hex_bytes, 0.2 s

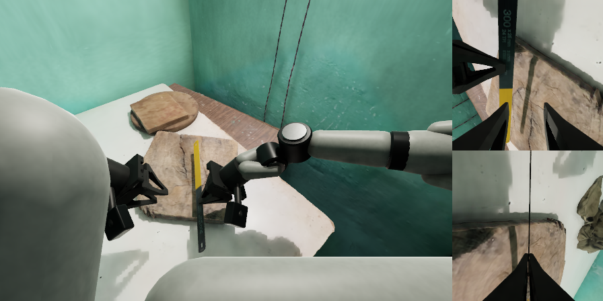R -54 462 283, -68 72 -13, -72 -69 -9, 1. L -145 412 263, 58 80 15, -77 60 -22, 32. Base. Camera 546, 0 72 69, 100 0 0

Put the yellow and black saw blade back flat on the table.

7DE8A07CD7B587C761FFF9CF70478388E7E07FA7FB800800800
